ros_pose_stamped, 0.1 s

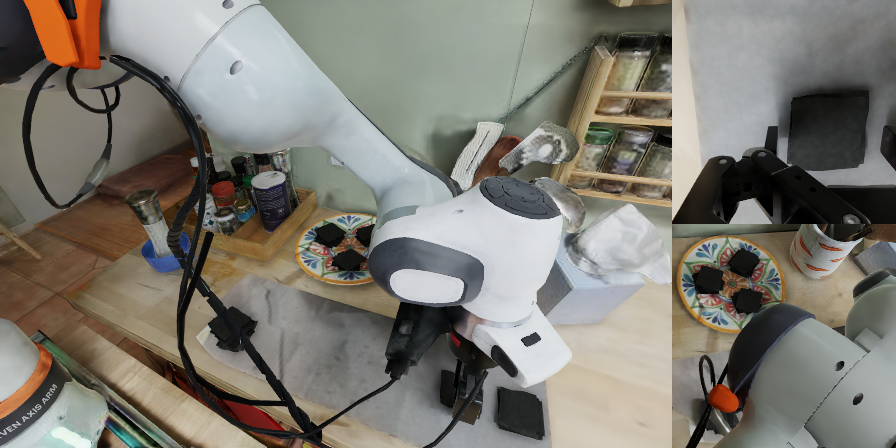R 335 -543 17, 1 0 -100, 99 12 1, 76. Camera 34 -536 524, 68 44 -58, 49 -87 -7
pose: {position: {x: 0.3350, y: -0.5429, z: 0.0173}, orientation: {x: 0.662, y: 0.750, z: 0.003, w: 0.001}}
gripper: {position: 0.0764}

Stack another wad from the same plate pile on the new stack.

pose: {position: {x: 0.3341, y: -0.5411, z: 0.0249}, orientation: {x: 0.661, y: 0.751, z: 0.002, w: 0.001}}
gripper: {position: 0.0756}
